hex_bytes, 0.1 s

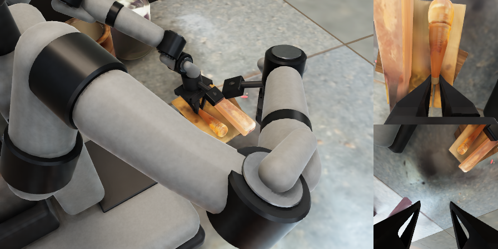R 185 627 481, 6 100 -4, 22 2 97, 61. L 30 844 693, 17 97 -19, -73 0 -68, 16. Camera 947, -1 80 60, 100 1 0

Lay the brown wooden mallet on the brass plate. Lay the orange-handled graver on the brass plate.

8008008008008008005158117FC8027FA7FF7F48EF
